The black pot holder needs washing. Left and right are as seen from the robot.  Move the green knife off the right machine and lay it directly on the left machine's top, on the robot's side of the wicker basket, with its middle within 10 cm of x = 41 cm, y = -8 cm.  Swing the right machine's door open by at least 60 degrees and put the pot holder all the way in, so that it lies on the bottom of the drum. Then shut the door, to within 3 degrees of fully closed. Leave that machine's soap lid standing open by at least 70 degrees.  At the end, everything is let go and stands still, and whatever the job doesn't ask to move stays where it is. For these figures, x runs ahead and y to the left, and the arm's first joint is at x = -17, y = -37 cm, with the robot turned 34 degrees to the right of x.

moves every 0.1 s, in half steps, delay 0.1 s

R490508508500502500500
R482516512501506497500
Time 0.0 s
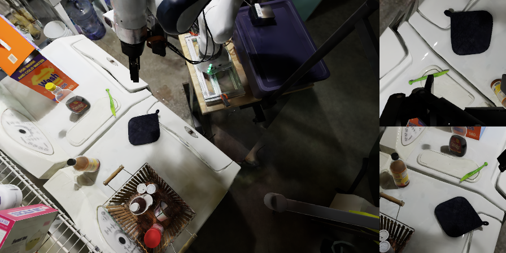C574 R447651348481597486510488401082e556582430

R454538533502514495489
R428556552502522495489
R397580574502532492481
R377596587504536491489
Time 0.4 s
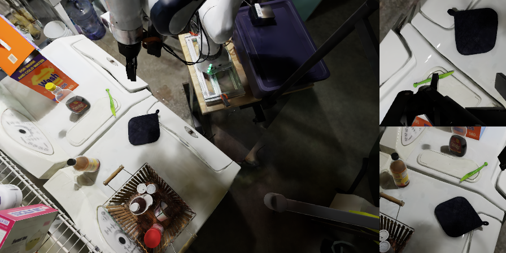C574 R441657353483598487502487401070e551581427

R366606593506540490479
R364608592505540488488
R364608589505542488478
R362604586505542488486
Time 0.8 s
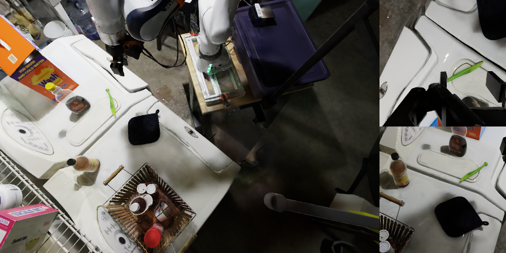C574 R423673368487599492482490402049e536578422

R362600584505542488478
R359600583505540488485
R356600583503540489481
R354602584503540489489
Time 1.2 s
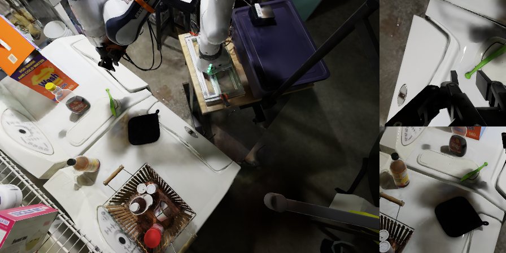C574 R405687381493600496462494408026e515578420

R356606583505542488479
R356610583505542488488
R366622575504536491484
R374632566503528494492
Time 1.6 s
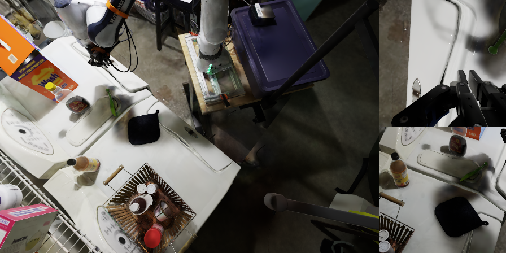C574 R387703394499600499444498417005e493584421

R398634550503518496495
R418632537502510499500
R439610522
R454588516
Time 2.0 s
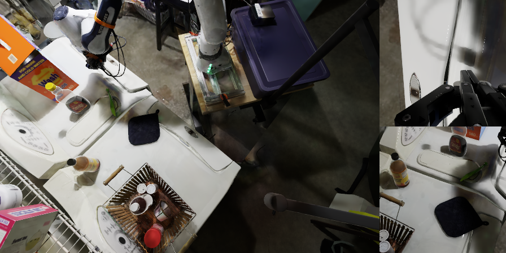C574 R376723400501600499439500421000e476594422

R466564512
R474550510
R481542511
R487542510
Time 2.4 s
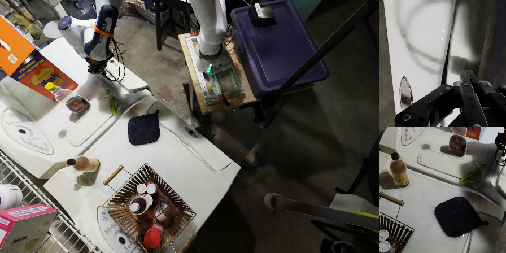C574 R373732401501600499438500421000e469600422

R496536514
R505532518
R515524523
R523518529
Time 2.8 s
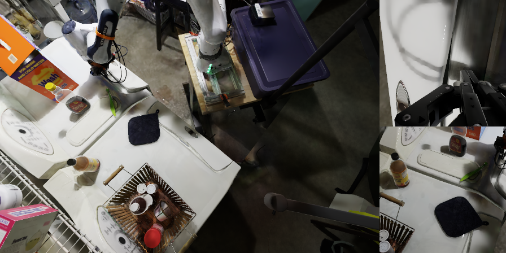C574 R373738402501600498438500421000e467602422

R532514533
R538512536
R542506538
R546500541
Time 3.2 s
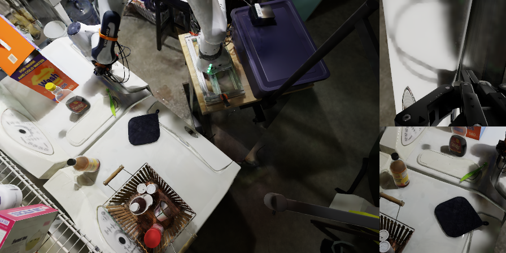C574 R377742405501600499437500422000e467602423

R560494554504492503500
R577490569503486501500
R596488590503484501500
R610486606503484501500
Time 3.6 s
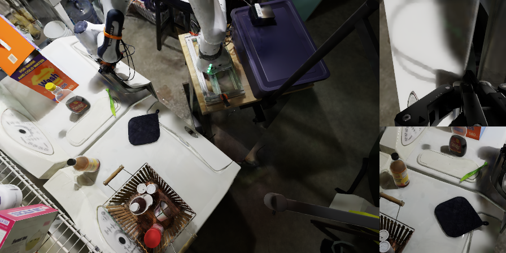C574 R383743410501600499440500420000e469600425

R613484616503486501500
R613482620503486501500
R605480622502486503500
R598480622502486503500
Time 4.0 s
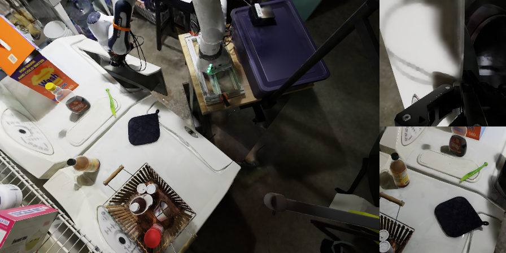C574 R396743426502600499445501417000e475594430

R589480622502486503500
R582480622502488503500
R573480622500488504500
R567482623500488504500
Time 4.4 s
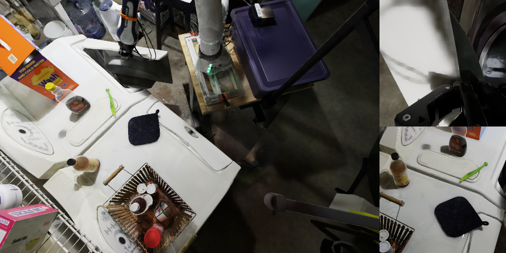C574 R407743444502600500450501414000e481591436

R557482622499488503500
R549484621499488503500
R539484615499490503500
R534486609499490503500
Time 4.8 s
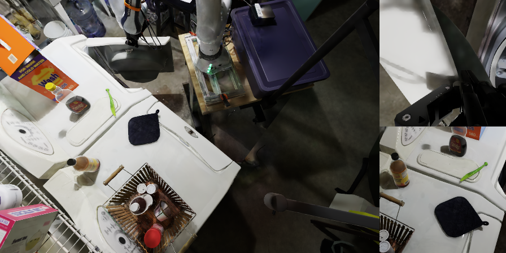C574 R414743462502600500455501411000e485590442

R525486603499490503500
R515486597499490503500
R508488587499492503500
R503490583498492501500
